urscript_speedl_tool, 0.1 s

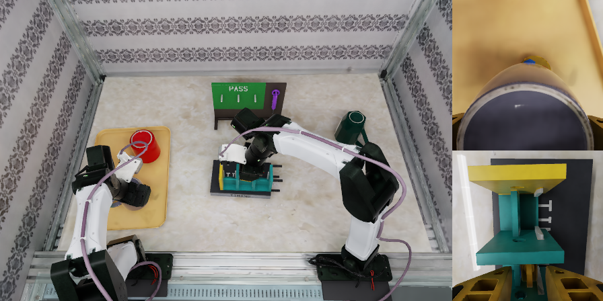R 28 859 442, -29 96 3, 7 -1 100, 25. L -315 876 390, 4 93 35, 95 7 -29, 82. Camera 963, -3 86 51, 100 3 0

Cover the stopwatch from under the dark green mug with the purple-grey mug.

speedl(in_tool([0.000, 0.001, 0.004, 0.00, 0.00, 0.00]), a=5) # right
rq_move(189) # right
speedl(in_tool([0.003, -0.004, 0.025, -0.09, -0.15, -0.01]), a=5) # left
rq_move(49) # left
